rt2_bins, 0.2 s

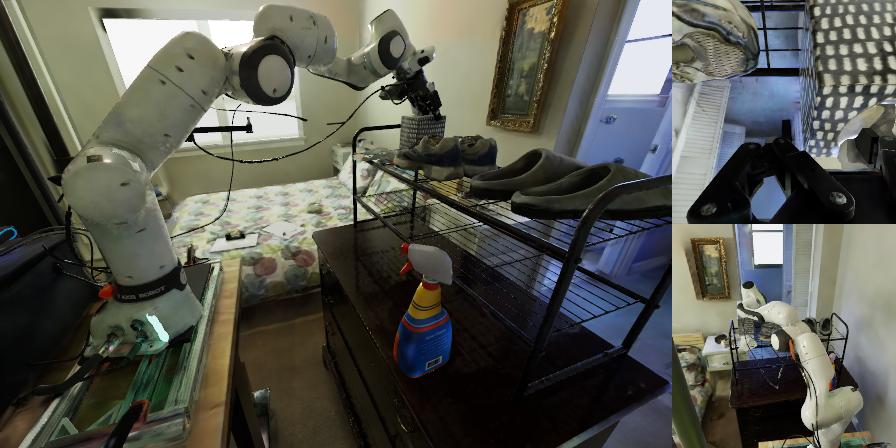R 837 330 442, 59 3 -81, -6 100 -1, 57. Camera 273 -552 528, 20 88 -43, 97 -25 -5

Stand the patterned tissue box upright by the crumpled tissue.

0 110 127 150 128 128 128 90
